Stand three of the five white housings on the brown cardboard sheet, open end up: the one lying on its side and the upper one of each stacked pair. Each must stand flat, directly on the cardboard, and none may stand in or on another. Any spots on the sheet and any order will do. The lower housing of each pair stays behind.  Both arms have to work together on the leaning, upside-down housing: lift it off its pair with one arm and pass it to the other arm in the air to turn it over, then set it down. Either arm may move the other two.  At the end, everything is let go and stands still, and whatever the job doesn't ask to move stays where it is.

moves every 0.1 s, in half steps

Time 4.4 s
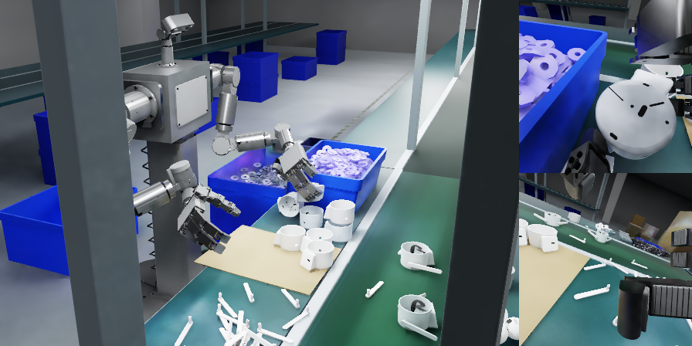C520 R478670610595532495517466592124e383674644 L544685727550584521545495411085e461664784

R546480586507448491500e444496505 L471434489477502500490
R545478588507446491500 L470436487470502500490
R547478589508446493500 L470448487463502503490
R547480589508446493500e473498478 L474456486458502500490
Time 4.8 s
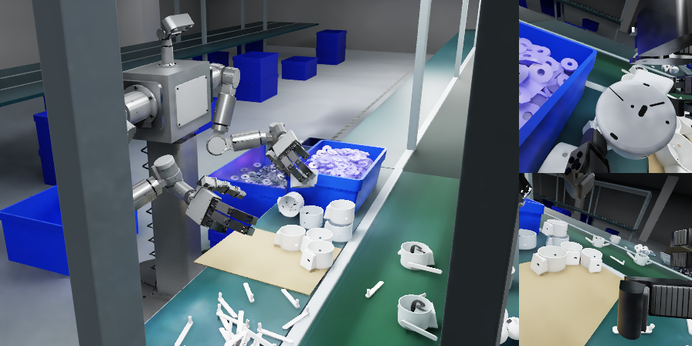C520 R488665630590525535476460588124e375674639 L537671724551586499543473414085e456663782

R547478589509446490500e475496484 L474462488456504501490
R548478591509446490500 L474464486456504503490
R547478587508446493500 L476466487456502503490
R547478587508446493500e518502462 L476466487456504503490
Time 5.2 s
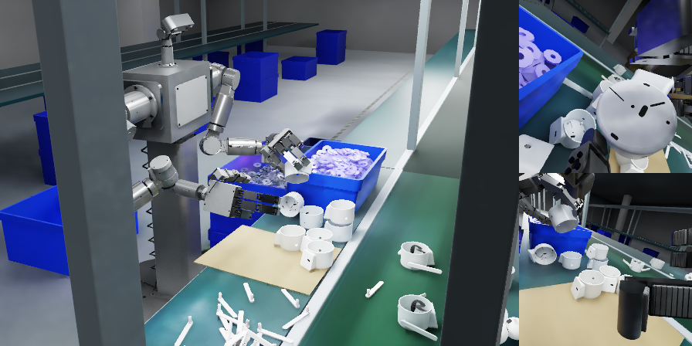C520 R498661650569516571440457568124e376674631 L532664721549581469542447426085e450663781

R547478589509446490500e527502469 L476466487456504503490
R547476589509448490500 L476466487456502501490
R547476587507448491500 L476466485456502501490
R549474589509446490500 L476466485456504503490
